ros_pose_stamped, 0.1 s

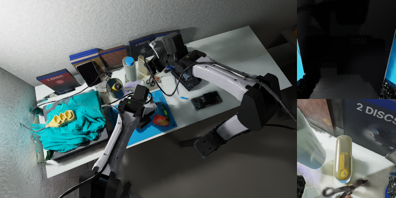R 477 -253 160, 71 19 -68, 25 -97 -1, 93. L 301 -54 50, 7 -8 -99, -99 -10 -6, 73. Camera 147 -1 768, 27 -19 -94, -56 -83 1
right_pose: {position: {x: 0.4774, y: -0.2534, z: 0.1599}, orientation: {x: -0.909, y: -0.116, z: -0.397, w: 0.055}}
right_gripper: {position: 0.0927}
left_pose: {position: {x: 0.3014, y: -0.0540, z: 0.0497}, orientation: {x: 0.739, y: -0.671, z: 0.055, w: 0.007}}
left_gripper: {position: 0.0730}

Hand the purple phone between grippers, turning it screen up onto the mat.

right_gripper: {position: 0.0936}
left_pose: {position: {x: 0.2821, y: -0.0343, z: 0.0206}, orientation: {x: 0.740, y: -0.672, z: -0.005, w: -0.003}}
left_gripper: {position: 0.0318}
